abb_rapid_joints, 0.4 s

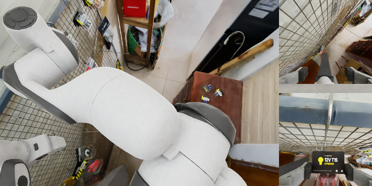R joints 21 14 4 -99 5 128 17, 615 64 580, 21 19 -96, 76 -64 4, 58. L joints 1 -38 -1 -160 -1 119 44, 319 231 492, -5 -1 -100, 4 -100 1, 78. Camera 201 -113 1108, 29 -14 -95, -44 -90 0
T_ROB_R: MoveAbsJ [21.1,13.8,3.6,-98.6,5.2,127.7,16.8], vmax, fine, tool0;
T_ROB_R: g_MoveTo 57.7;
T_ROB_L: MoveAbsJ [0.9,-37.5,-0.8,-159.7,-1.1,119.4,44.0], vmax, fine, tool0;
T_ROB_L: g_MoveTo 78.0;

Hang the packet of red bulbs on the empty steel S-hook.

T_ROB_R: MoveAbsJ [19.8,11.6,4.6,-106.5,14.3,140.6,12.0], vmax, fine, tool0;
T_ROB_R: g_MoveTo 55.7;
